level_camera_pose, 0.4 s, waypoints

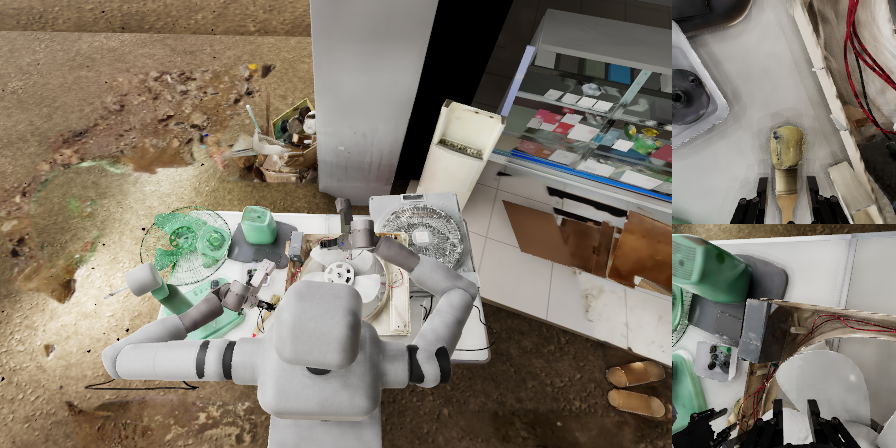R -28 1138 587, -45 85 28, 89 42 14, 22. L -240 1315 436, 25 95 19, 88 -15 -45, 36. Camera 1347, 1 86 51, 100 -1 0
R493785397455585528589542514022 L440829359525595519588485455036

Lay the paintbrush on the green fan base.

L441832359525595518588485455032
